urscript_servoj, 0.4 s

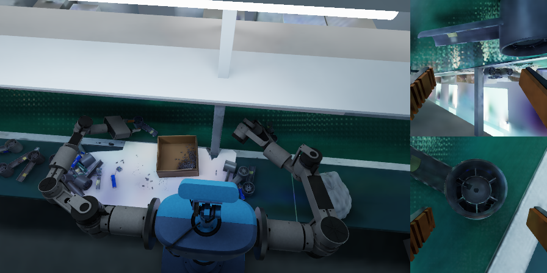R joints -8 98 -39 -129 -95 -73, 552 -299 83, 28 -50 -82, -87 -49 0, 68. L joints 8 27 -64 -144 51 -108, 563 438 92, 55 -63 -54, 75 66 0, 67. Camera -178 -2 1203, 54 4 -84, 9 -100 1
servoj([-0.1364, 1.7057, -0.6753, -2.2487, -1.6612, -1.2730]) # right
rq_move(2) # right
servoj([0.1431, 0.4686, -1.1135, -2.5106, 0.8887, -1.8866]) # left
rq_move(2) # left

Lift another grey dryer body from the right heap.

servoj([-0.0925, 1.6865, -0.8786, -2.0866, -1.8252, -0.9887]) # right
rq_move(0) # right
servoj([0.1096, 0.4474, -1.3188, -2.5732, 0.9843, -1.8176]) # left
rq_move(0) # left
